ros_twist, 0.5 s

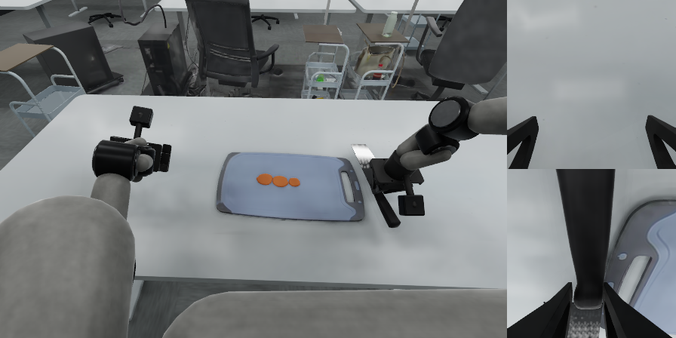R 466 -267 57, 18 0 -98, 0 100 0, 25. L 558 335 102, 76 16 -63, 1 -97 -23, 89. Base. Camera 64 60 548, 70 -1 -72, -1 -100 0

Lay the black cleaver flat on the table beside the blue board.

right_twist: {linear: {x: 0.017, y: -0.116, z: -0.020}, angular: {x: -0.01, y: -0.01, z: -0.02}}
right_gripper: {position: 0.000}
left_twist: {linear: {x: 0.000, y: 0.000, z: 0.000}, angular: {x: 0.00, y: 0.00, z: 0.00}}
left_gripper: {position: 0.089}
cmd_vel: {linear: {x: 0.000, y: 0.000}, angular: {z: 0.000}}
